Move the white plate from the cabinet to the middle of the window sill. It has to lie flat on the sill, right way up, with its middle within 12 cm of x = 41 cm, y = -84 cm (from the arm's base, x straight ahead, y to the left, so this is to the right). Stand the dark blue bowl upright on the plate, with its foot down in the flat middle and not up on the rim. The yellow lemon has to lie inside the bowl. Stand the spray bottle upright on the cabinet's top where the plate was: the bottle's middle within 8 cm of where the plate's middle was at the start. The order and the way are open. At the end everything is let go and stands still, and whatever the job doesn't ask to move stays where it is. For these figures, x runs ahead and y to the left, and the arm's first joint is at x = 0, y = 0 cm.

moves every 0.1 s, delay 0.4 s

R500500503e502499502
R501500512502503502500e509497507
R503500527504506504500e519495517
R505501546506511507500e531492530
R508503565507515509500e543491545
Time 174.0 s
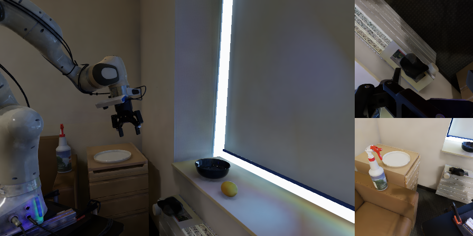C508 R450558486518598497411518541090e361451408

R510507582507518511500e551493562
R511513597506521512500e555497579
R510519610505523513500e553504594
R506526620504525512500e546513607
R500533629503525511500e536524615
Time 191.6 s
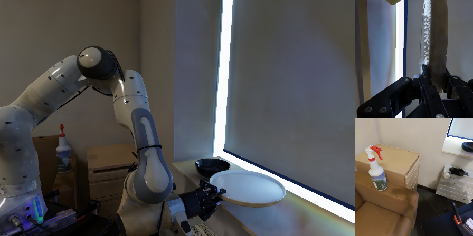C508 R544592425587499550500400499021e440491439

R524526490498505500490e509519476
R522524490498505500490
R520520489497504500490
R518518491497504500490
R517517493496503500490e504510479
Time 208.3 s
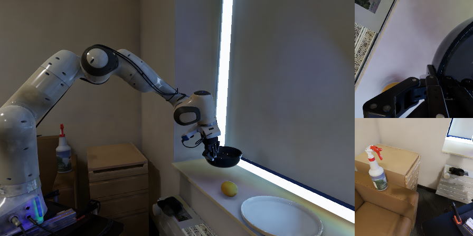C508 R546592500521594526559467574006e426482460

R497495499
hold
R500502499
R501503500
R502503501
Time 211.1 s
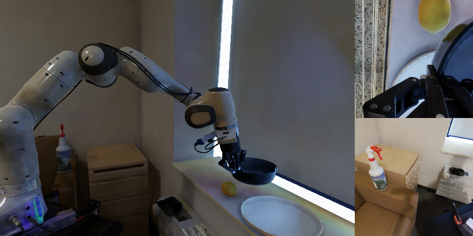C508 R562588452527595513584470546006e433485449

R529516465502510500494
R528524467502509499494
R525536476502507499494
R521545484502506499494
R518547493502504499494
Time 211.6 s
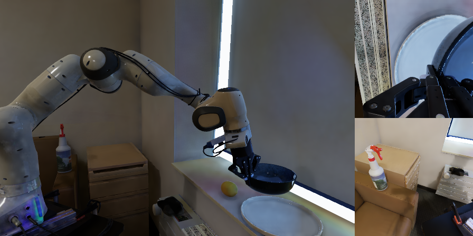C508 R570589435529595509590470533006e439491444

R517546500502502498494
R517537503502501497494
R517528504502501496494
R516517503502501496494
R515508502502501496494
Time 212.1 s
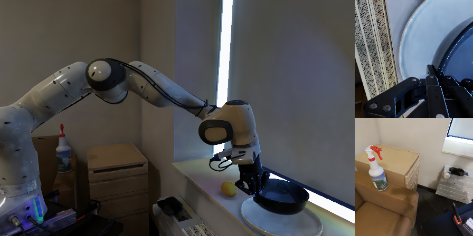C508 R572600427528596507592472527006e443499441

R515504501502501496538
R514503501503501496538
R512504501503501497536
R508508501503501498526
R501500500502500499517
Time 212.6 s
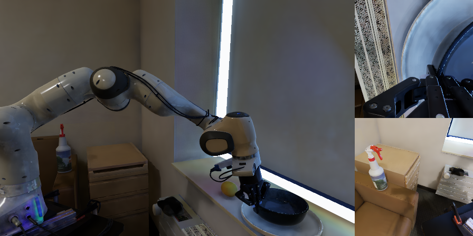C508 R573608427527596506592472527007e446505441

R495490499501500499508
R488472498
R481456498
R473440496500499502540
R466429496499498503540
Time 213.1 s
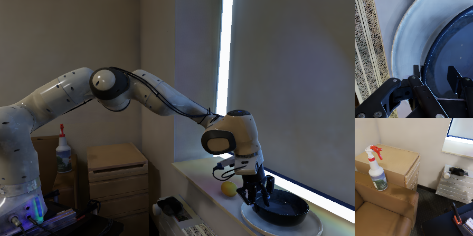C508 R576606427531595508591468525044e445504440

R465447498499498504540
R465470500500498506533
R467493500500498507524
R471507499499498507515
R474510498498498506506
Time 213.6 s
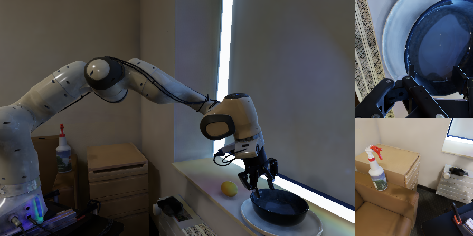C508 R577585426536593508590463524065e442496440

R477508499498498506500
R480504499498498505500
R485501499499498503500
R490500498
R495500498
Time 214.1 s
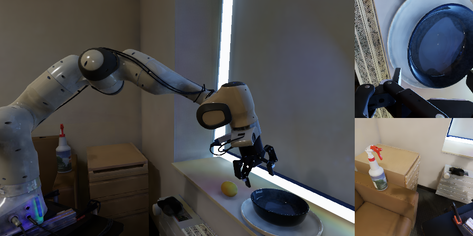C508 R573583426534594509591465524090e439490441

R498501498
hold
R503501500
R504501501
R504500501
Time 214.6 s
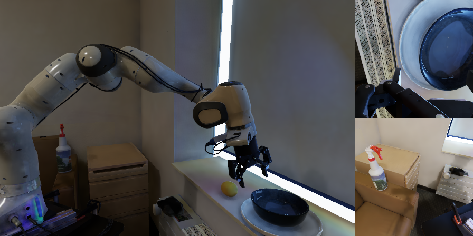C508 R568583426530595508591468526090e437487442

R504500501
R504500500
R504500500
R504500500
R504500500
R504500500
R504501500
R503501499
R503502499
R502502499
R502502499
R501502499
hold
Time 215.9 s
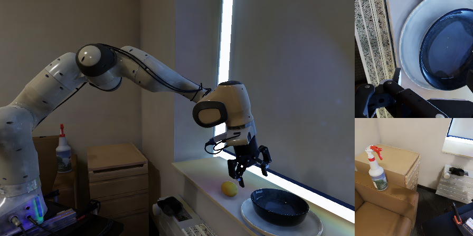C508 R569583426531595509591468526090e437487442

hold
hold
hold
hold
hold
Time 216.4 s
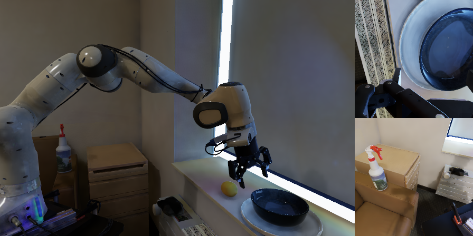C508 R569584426531595508591468526090e437488442

R499502507500500501500e500500500
R494509525500496504500e500500501
R487517551499492507500e499499502
R479522577498487509500e498497503
R472520595497483510500e496495504
R468512602496481509500e494492505
R467502596496481507500e492489503
R469494580496484505500e491487502
R474490553497488504500e492487499
R480491525498493503500e493489497
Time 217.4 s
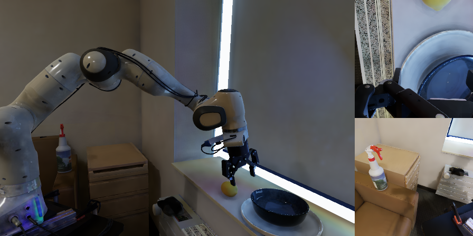C508 R563592453521597508588477542090e437489443

R485494505499497503500
R487497496499499503500
R487498495499499504500
R486498498499499504500
R486498500499499503500
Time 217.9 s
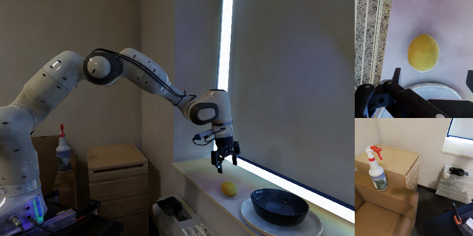C508 R558591475519598508581480555090e436488445

R488498501
R490498500
R492499498
R495500498
R498501498
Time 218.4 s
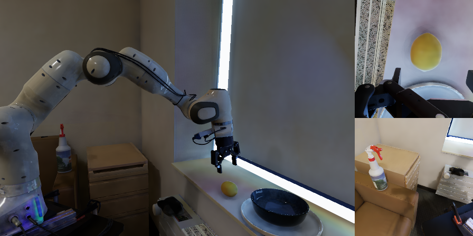C508 R557591474517598508581482556090e436487444

hold
hold
R502500500
R503500500
R503500500
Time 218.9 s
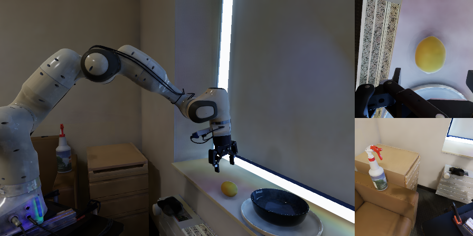C508 R554590474516599507581483556090e435485444

R503500500
R503500500
R503500500
R503500501
R503500501
R503500501
R503500501
R503500501
R502500501
R502500500
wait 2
R504512501499495500500
R508523502498490500500
R511536504498487499500
R514545506498484499500
R515550506499486499500
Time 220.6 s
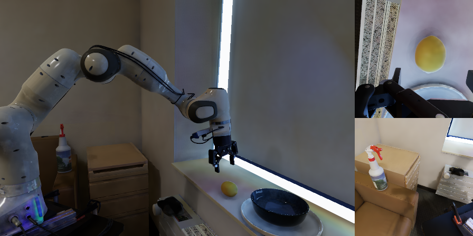C508 R554590474516598507581483556090e435486444

R516550506500488499500
R516546505500492499500
R515541505501494500500
R513532504501496500500
R511525504501496500500
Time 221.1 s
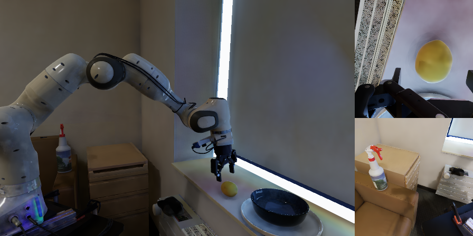C508 R556602475516599506574485566090e439492445

R509515503501497499500
R507509503501497499500
R506505502501497500500
R504503502501497500500
R503503502501497500460
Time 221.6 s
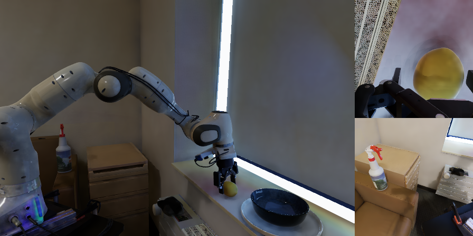C508 R559615476515599506571485569090e443502446

R502504501501497500460
R501504501501497501460
R501503500501498501460
R501502500501499500460
R499503500500500501460
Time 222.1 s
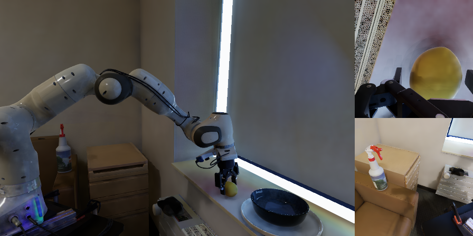C508 R560616476516598506570484569077e444504446

R498502501500500501460
R498502501500500501460
R498502501
R498502501
R498502501
